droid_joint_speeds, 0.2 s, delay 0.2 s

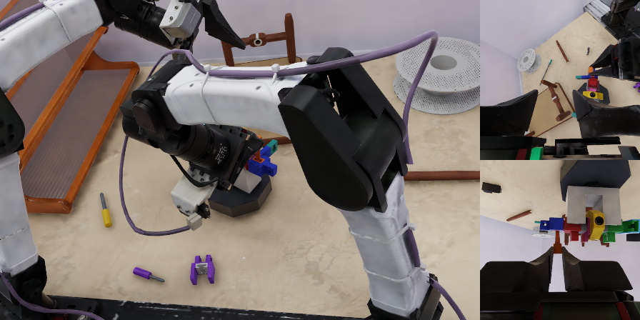R joints 63 107 92 -78 33 -87, 259 -59 174, 45 -29 -84, 49 87 -4, 17. L joints -26 112 112 -53 61 79, 367 -22 266, -15 -91 -39, -84 32 -43, 77. Camera -250 -196 701, 65 21 -73, 14 -98 -16

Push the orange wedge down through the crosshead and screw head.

[0.01, 0.00, -0.14, 0.14, 0.00, 0.01, 0.98, 0.00, 0.00, 0.00, 0.00, 0.00, 0.00, 0.13]
